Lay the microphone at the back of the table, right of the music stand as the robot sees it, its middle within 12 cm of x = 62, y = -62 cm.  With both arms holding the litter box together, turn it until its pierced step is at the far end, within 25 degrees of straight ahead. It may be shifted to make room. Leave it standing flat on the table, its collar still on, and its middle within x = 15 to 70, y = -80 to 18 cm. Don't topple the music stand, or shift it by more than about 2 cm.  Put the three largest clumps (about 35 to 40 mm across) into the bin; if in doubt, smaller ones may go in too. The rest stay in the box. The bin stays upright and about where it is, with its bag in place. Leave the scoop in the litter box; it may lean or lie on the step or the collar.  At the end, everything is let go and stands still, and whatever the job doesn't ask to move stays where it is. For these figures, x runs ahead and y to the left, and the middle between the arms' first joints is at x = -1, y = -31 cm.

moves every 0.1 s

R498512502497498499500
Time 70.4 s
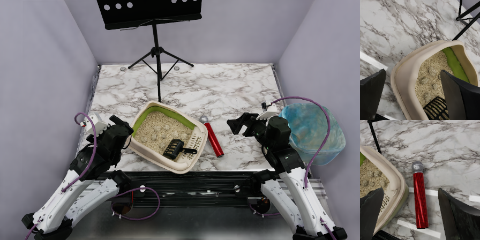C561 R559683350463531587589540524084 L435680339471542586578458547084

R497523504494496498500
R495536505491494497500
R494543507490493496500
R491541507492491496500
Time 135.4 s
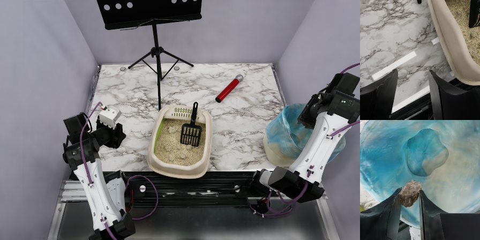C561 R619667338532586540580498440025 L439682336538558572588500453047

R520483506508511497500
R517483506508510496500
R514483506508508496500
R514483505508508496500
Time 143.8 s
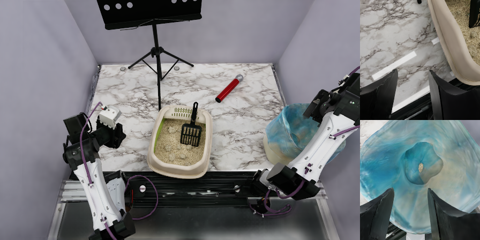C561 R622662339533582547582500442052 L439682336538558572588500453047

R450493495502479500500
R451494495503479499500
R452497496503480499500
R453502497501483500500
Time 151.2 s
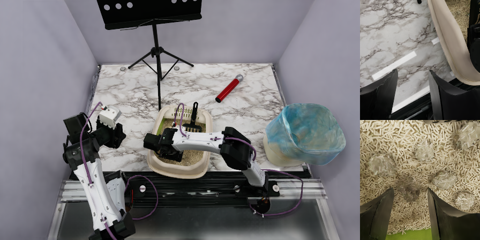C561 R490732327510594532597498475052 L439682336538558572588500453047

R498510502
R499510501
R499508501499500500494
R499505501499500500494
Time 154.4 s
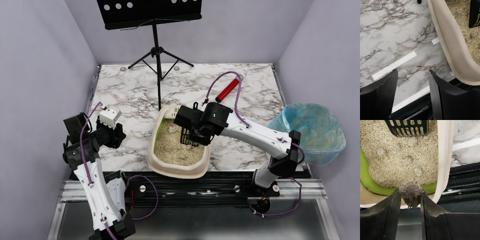C561 R516685329499592540596512475029 L439682336538558572588500453047

R540487504506499496500
R544485505506499496500
R546485505506498496500
R540488505505498496500
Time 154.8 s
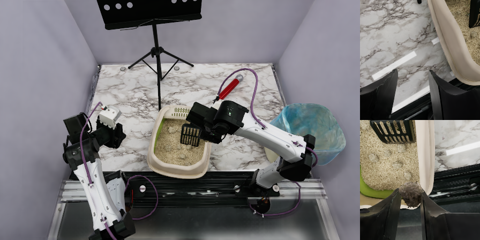C561 R527681330501590543596511475029 L439682336538558572588500453047

R544486504505498496500
R546485504506498495500
R540490503505498495500
R544489503505498495500
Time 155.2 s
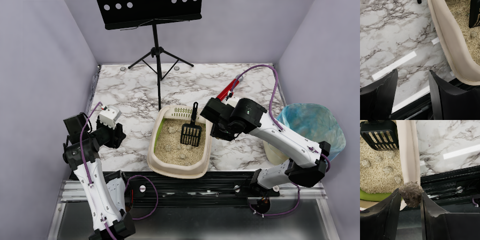C561 R537677331502589545596510475029 L439682336538558572588500453047

R546487503505498495500
R539491503504498495500
R543489503505498494500
R544489502505497494500
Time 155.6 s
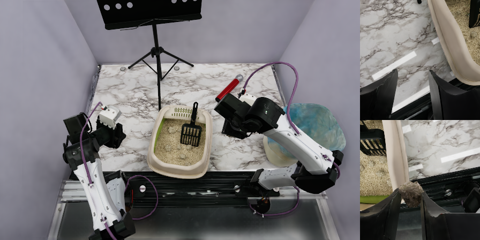C561 R548674333504588548596509475029 L439682336538558572588500453047

R538492502504498494500
R542489502505498494500
R543489501505497494500
R537492502504497494500
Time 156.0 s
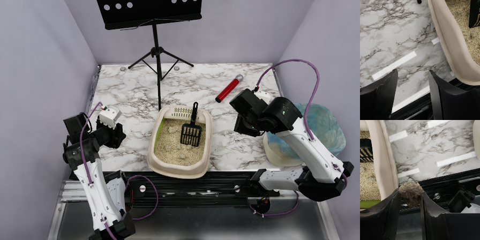C561 R559671334507586551596507474029 L439682336538558572588500453047

R540490501504497495500
R540490501504495495500
R532493501502495496500
R533491500503494496500
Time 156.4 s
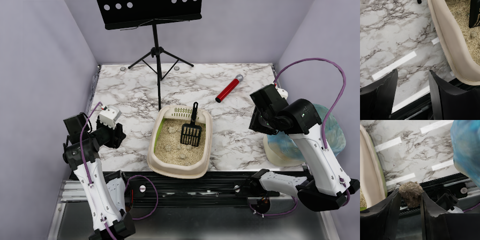C561 R572668334512584553596503472029 L439682336538558572588500453047

R531489502504493497500
R525490503504494498500
R528487505506494499500
R528485507507492499500
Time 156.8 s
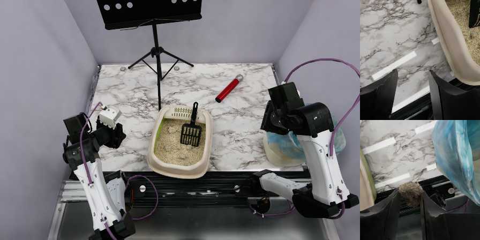C561 R582667334516584551596500471029 L439682336538558572588500453047

R523485508507493500500
R526483510508494499500
R526482511509493499500
R522484511509494499500
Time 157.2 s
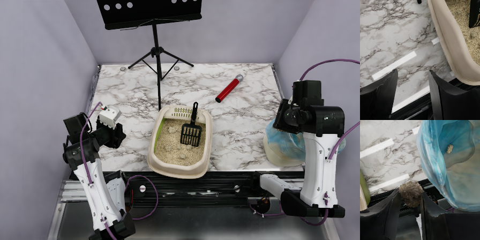C561 R594665334518584551594500466029 L439682336538558572588500453047

R528485512509497499500
R529486514509498498500
R525486514509498498500
R530488516508502498500
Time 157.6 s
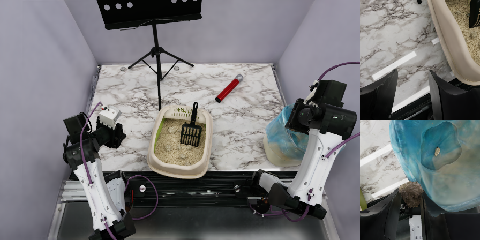C561 R603663333522583551592500460029 L439682336538558572588500453047

R532490517507504498500
R528490516507504498500
R534491515507508497500
R536491516507510497500
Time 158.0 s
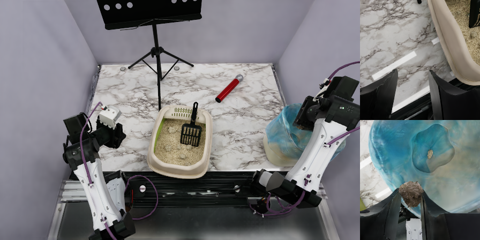C561 R613665335525585546587500452029 L439682336538558572588500453047

R531490513508509496500
R536493513507511496500
R537498513506512496500
R532498511505510496500
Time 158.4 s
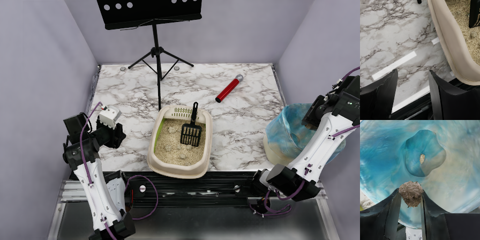C561 R622666336530586542581500441029 L439682336538558572588500453047

R529511511504509497500
R522521509503508498500
R517520507503507498500
R512524505503505499500
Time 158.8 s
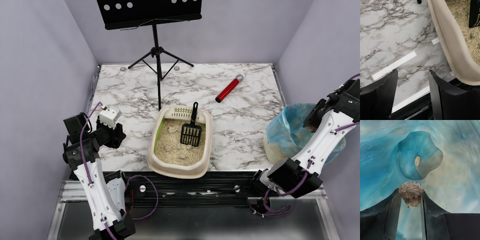C561 R627674337530588536577500436029 L439682336538558572588500453047

R508526506504503498500
R506522505504503498500
R504525505503502498500
R505525506504502497500
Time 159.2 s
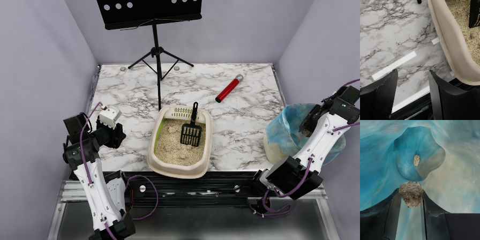C561 R627684336528590532576500435029 L439682336538558572588500453047

R505522506504502497500
R503526505504502498500
R504528507504501498500
R504523506504501497500
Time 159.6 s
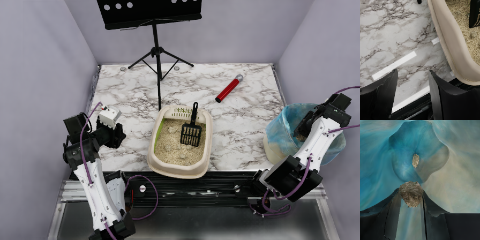C561 R626695335525592529575500434029 L439682336538558572588500453047

R503527505503501498500
R503528506503501498500
R503524506504501498500
R501528504503501499500
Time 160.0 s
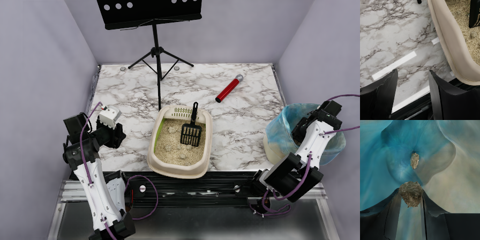C561 R625705333522594526575500434029 L439682336538558572588500453047

R501529505503501498500
R501526505503501498500
R500526504502501499500
R502522505503501498500
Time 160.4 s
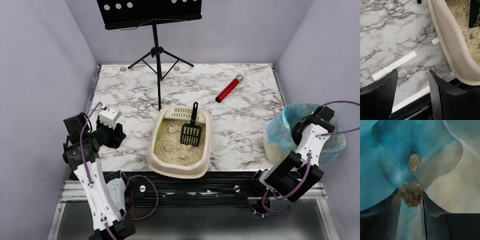C561 R624714332520595523575500434029 L439682336538558572588500453047

R502523504502501499500
R501521504
R501518505
R501514505503500498500
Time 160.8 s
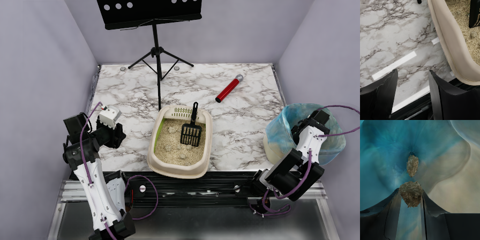C561 R623721331518596521575500434029 L439682336538558572588500453047

R501512505503501499500
R502510505
R502510505502501499500
R500511504
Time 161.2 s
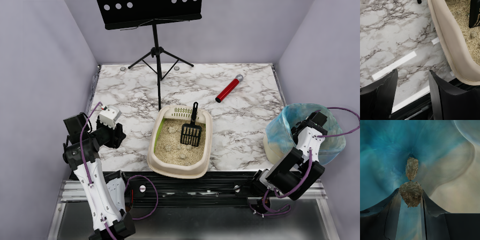C561 R623723331518596521575500434029 L439682336538558572588500453047

R500511504
R500509504
R501506505
R502503505503500498500
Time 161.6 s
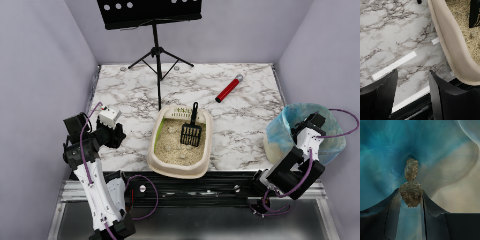C561 R623726331518596520575500434029 L439682336538558572588500453047

R502502505503500499524
R501502504502500499524
R500502505502500499520
R500501504
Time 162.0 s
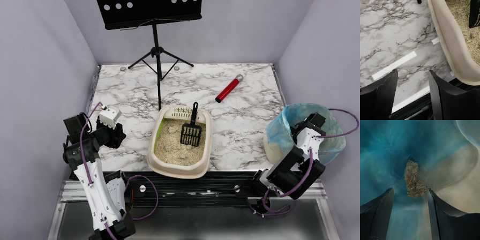C561 R623726331518596521575500434052 L439682336538558572588500453047

R500501502
hold
hold
hold
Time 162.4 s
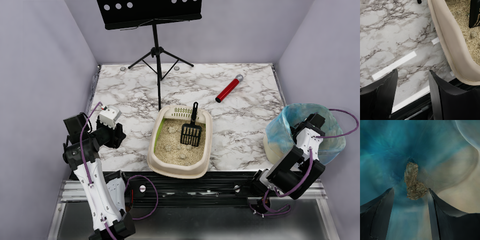C561 R624726331519596522574501433052 L439682336538558572588500453047

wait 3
R502485503502500498500
R504470506504500497500
R508449509506500495500
R512430513508500493500
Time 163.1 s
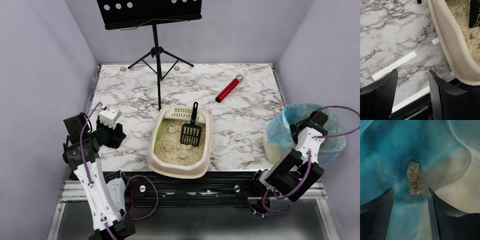C561 R625719334522594526574501433052 L439682336538558572588500453047

R511422512508500493500
R507422506507500494500
R502425501505500496500
R500426498504500496500
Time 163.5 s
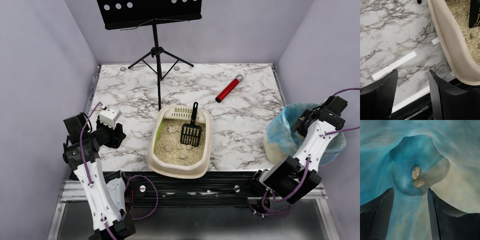C561 R630694339531588536575500434052 L439682336538558572588500453047

R498426497504500497500
R498428496503500497500
R490434498502497498500
R483440499502493499500
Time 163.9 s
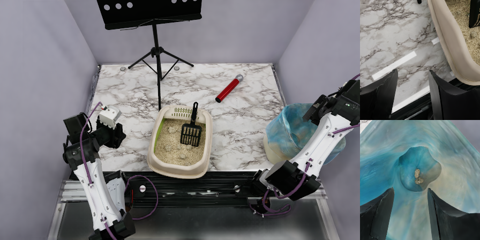C561 R630670340538582544575500434052 L439682336538558572588500453047

R469457500501488500500
R460472501500484501500
R453490502498480502500
R451496502499479502500
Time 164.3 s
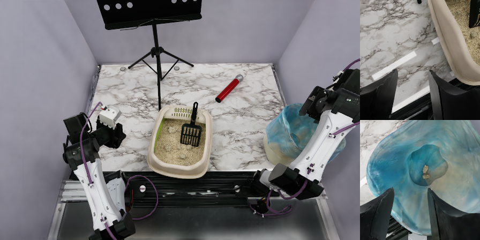C561 R619661343531581550585501447052 L439682336538558572588500453047

R452496502501480500500
R453497503502480500500
R454502503501483500500
R456505504499486501500
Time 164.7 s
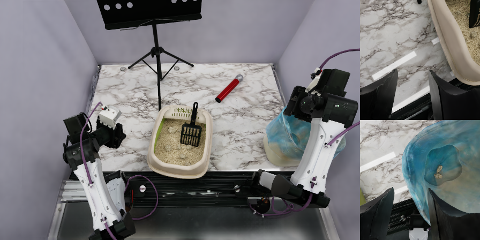C561 R603660344518579558595502468052 L439682336538558572588500453047

R458508505499491501500
R461508504500495500500
R464510503
R466509505502503499500
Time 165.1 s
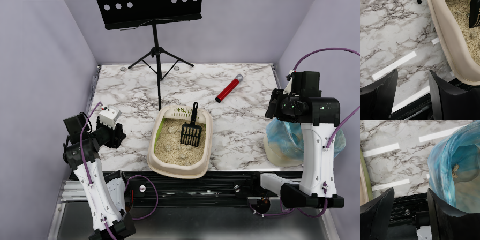C561 R587664345508581558598503482052 L439682336538558572588500453047

R467509508503507499500
R468510510504509500500
R468511511504511500500
R468511512504512500500
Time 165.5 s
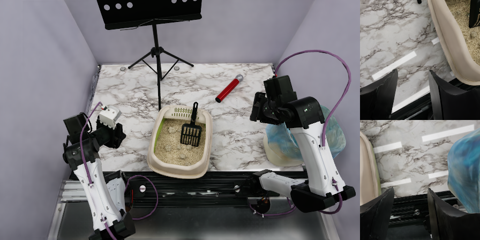C561 R574668345507581558599504483052 L439682336538558572588500453047

R467512513504512500500
R467513514504512500500
R466513513504512500500
R466512513504512500500
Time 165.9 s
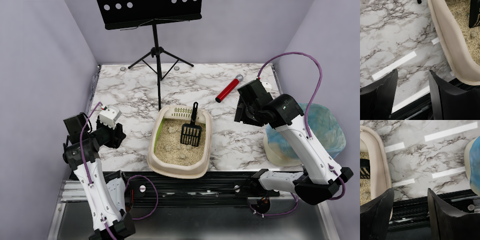C561 R561672346508581558598504480052 L439682336538558572588500453047

R465512513504511500500
R464513513505510499500
R464512513505510500500
R463511513505509500500
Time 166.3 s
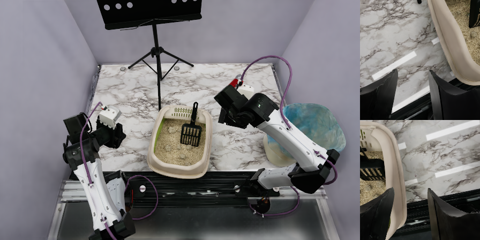C561 R548678347511581557597504476052 L439682336538558572588500453047

R463509514505509500500
R462507514506508501500
R460505514507508502500
R460505513507507502500
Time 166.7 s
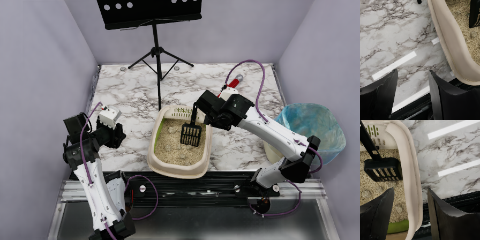C561 R535684348513581557596505472052 L439682336538558572588500453047

R460505514507507501500
R460507514506507501500
R461509514506507501500
R462511513506506500500
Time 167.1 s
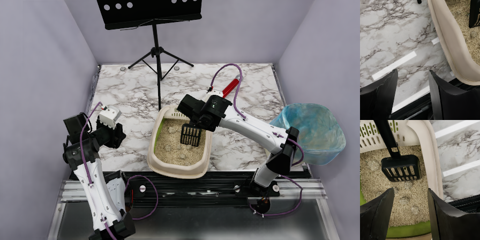C561 R522688350513581557595506469052 L439682336538558572588500453047

R463513512506506500500
R464515512506505500500
R465518512505505500500
R467521512505504500500
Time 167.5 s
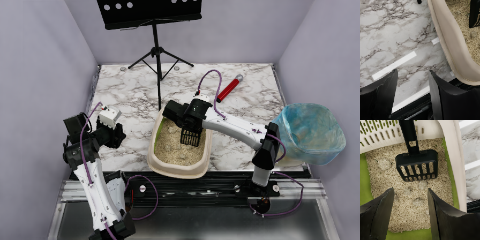C561 R510695351514581557594507466052 L439682336538558572588500453047

R467523512505504500500
R468525512505503499500
R469526513506503500500
R470527514506503500500
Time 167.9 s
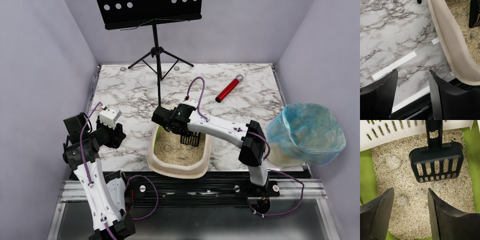C561 R500705352515581557593507465052 L439682336538558572588500453047

R474529516506502500500
R477530519505502499500
R485520517505502499500
R489518518505502499500
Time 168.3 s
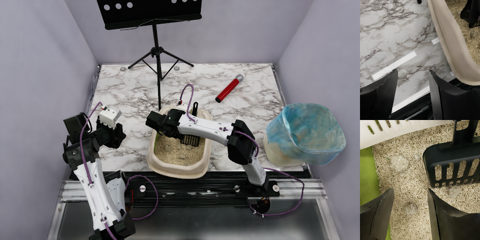C561 R493716354516581557593507464052 L439682336538558572588500453047

R493515519506502500500
R494515520505501499500
R497516518505501498500
R502519516504501496500
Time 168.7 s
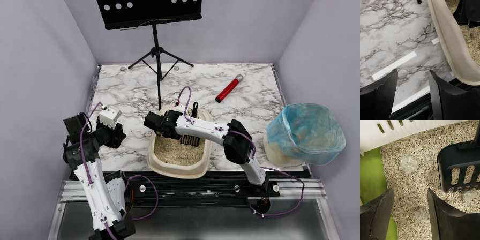C561 R489719356512580559593512464052 L439682336538558572588500453047

R505518516503501495500
R508516516503501494500
R509515516503501494500
R510515515503500493500
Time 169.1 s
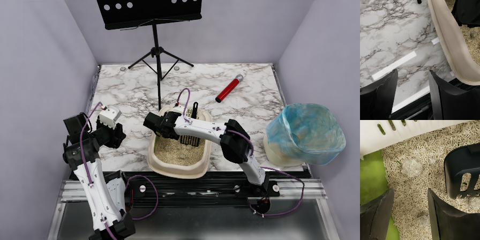C561 R488722357512580559592514463052 L439682336538558572588500453047

R510515515502500493500
R510515515502500493500
R511513514502500493500
R511510512502500493500
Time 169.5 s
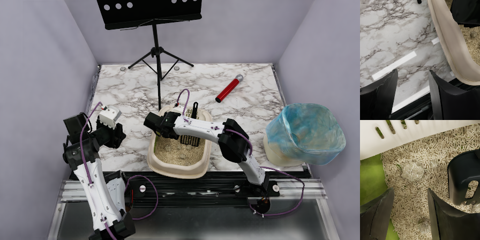C561 R488725359512580559592514463052 L439682336538558572588500453047

R511508510502500493500
R511507509502500493500
R511507509502500493500
R512507509502500493500
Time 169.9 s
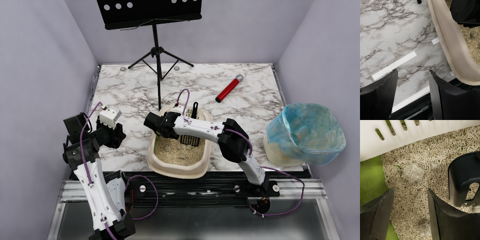C561 R488725359512579560592513464052 L439682336538558572588500453047

R511506508502500493500
R509504506501500495500
R506501503501500497500
R503499500
